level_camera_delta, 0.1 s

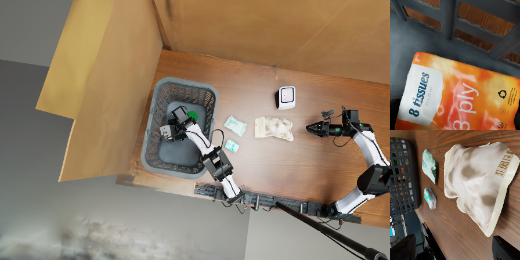R 593 1196 181, -86 50 12, 49 87 -9, 60. L -131 1267 171, -55 83 -12, -27 -4 96, 75. Camera 1315, 0 99 14, 100 0 0

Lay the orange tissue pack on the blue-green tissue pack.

R500500500500500500501 L500500500500500500491
